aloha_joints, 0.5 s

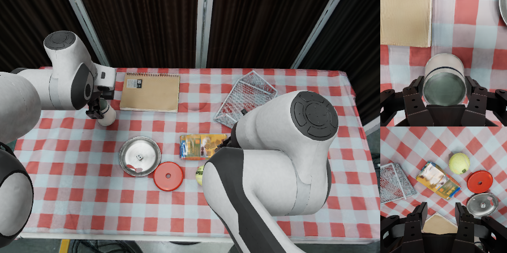R joints 10 -31 3 -158 16 143 96, 403 -143 259, 24 20 -95, -64 77 0, 40. L joints 0 27 0 -116 1 143 44, 601 247 71, 0 1 -100, -100 0 0, 55. Camera 171 -43 896, 40 -1 -92, -1 -100 0
[-0.008, 0.472, 0.004, -2.023, 0.015, 2.491, 0.770, 0.65, 0.170, -0.535, 0.053, -2.765, 0.278, 2.494, 1.679, 0.47]

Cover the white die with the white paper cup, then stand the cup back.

[-0.007, 0.476, 0.003, -2.022, 0.007, 2.495, 0.776, 0.95, 0.170, -0.535, 0.053, -2.765, 0.278, 2.494, 1.679, 0.47]
